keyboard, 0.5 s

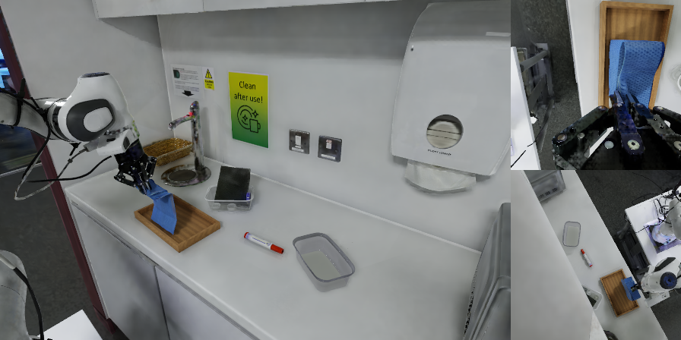R -331 434 777, 14 98 13, 67 -19 72, 9. Camera 604, -1 44 90, 100 2 0

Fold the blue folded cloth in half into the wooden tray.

> d40 f29 w44 x9
